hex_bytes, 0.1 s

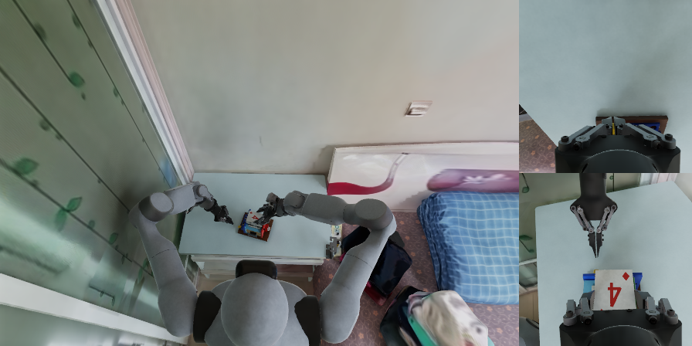R -39 1275 602, -59 79 17, 29 1 96, 59. L -167 1354 603, 52 84 -16, 29 0 96, 4. Camera 1396, -1 83 56, 100 2 0

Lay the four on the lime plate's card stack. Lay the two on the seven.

7F37FD8098008008007D4800800800800800800F7F
